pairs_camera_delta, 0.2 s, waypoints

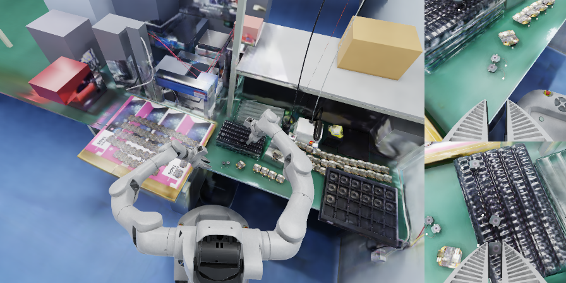R 233 2 1455, -16 35 92, 66 -66 37, 19. L -21 145 1442, 54 33 78, 28 80 -53, 29. Camera 1332, 2 -57 -82

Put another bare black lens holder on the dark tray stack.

R: position x=+1 y=-8 z=+10 rotation rx=+0.0 ry=+0.3 rz=+0.4 grip=-11 | L: position x=+48 y=-24 z=+10 rotation rx=+0.2 ry=+6.1 rz=+8.9 grip=+1
